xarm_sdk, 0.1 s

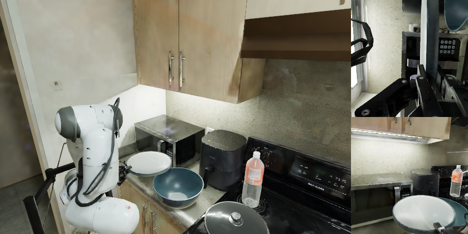R 314 282 209, 98 -18 6, 5 -4 -100, 18. Camera -232 -530 858, 71 61 -33, 65 -76 0
arm.set_servo_cartesian([314.4, 282.0, 208.8, -86.7, -1.6, -100.3])
arm.set_gripper_position(171)

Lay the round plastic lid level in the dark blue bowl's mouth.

arm.set_servo_cartesian([330.2, 239.8, 222.0, -86.9, 0.0, -107.1])
arm.set_gripper_position(0)
